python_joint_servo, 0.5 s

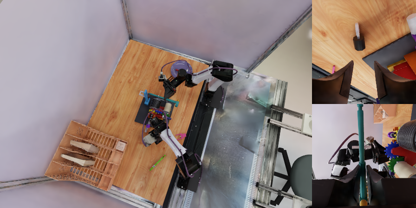R joints 10 83 25 59 -50 92, 295 -100 201, 50 86 0, -2 1 -100, 14. L joints -37 99 70 -59 -10 -92, 245 114 65, 12 12 -99, 83 -56 3, 41. Camera 214 303 1349, 10 -28 -95, -94 -34 0
right.servo_j([0.176, 1.452, 0.433, 1.035, -0.870, 1.604])
right.gripper.move(0.014)
left.servo_j([-0.643, 1.720, 1.213, -1.030, -0.175, -1.610])
left.gripper.move(0.041)

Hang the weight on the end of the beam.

right.gripper.move(0.000)
left.servo_j([-0.639, 1.727, 1.210, -1.061, -0.257, -1.685])
